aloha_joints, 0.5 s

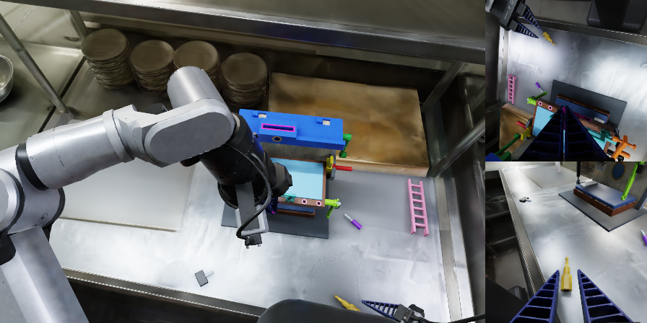R joints 39 -79 -3 -131 39 -27 -11, 241 -185 53, 42 80 -44, 89 -45 3, 27. L joints -114 69 -79 -97 -47 -75 20, 347 43 254, -12 -44 -89, -25 88 -40, 4. Camera 95 54 851, 50 10 -86, 19 -98 0
[-1.994, 1.204, -1.374, -1.693, -0.824, -1.307, 0.357, 0.04, 0.681, -1.383, -0.058, -2.293, 0.676, -0.477, -0.196, 0.26]

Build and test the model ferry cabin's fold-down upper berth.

[-1.994, 1.204, -1.374, -1.693, -0.824, -1.307, 0.357, 0.00, 0.724, -1.382, -0.073, -2.295, 0.684, -0.470, -0.176, 0.27]
